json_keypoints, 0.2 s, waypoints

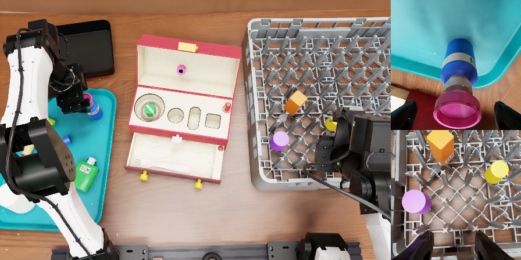R 236 -265 215, 55 -4 -83, -6 -100 0, 31. L 402 315 118, 1 -17 -99, 97 25 -3, 62. Camera 32 36 907, 33 -1 -94, -2 -100 1
{"right": {"points": [169.6, -261.0, 314.7, 237.5, -239.7, 214.6, 234.2, -291.0, 214.6]}, "left": {"points": [400.4, 334.5, 236.7, 441.7, 325.0, 117.2, 362.4, 304.2, 119.6]}}

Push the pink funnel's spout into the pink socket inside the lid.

{"right": {"points": [169.7, -261.0, 314.8, 237.5, -239.3, 214.7, 234.1, -291.4, 214.7]}, "left": {"points": [396.3, 334.2, 241.0, 441.6, 325.0, 122.9, 362.1, 304.2, 122.6]}}
